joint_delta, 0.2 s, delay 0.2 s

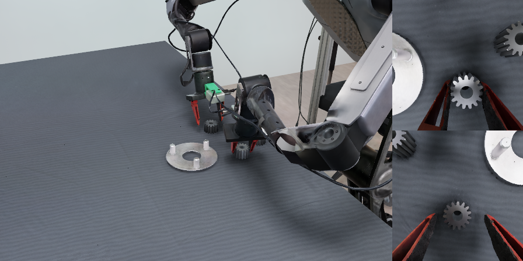R joints 5 123 -41 -37 -64 -3, 252 -189 36, 2 36 -93, 100 -3 1, 65. L joints -5 161 -58 35 77 6, 240 -18 22, -11 -35 -93, -95 30 0, 42. Camera 810 889 685, -38 -78 -49, -90 43 0

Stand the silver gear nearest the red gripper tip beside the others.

R473510477484515486497 L501503495501500500483
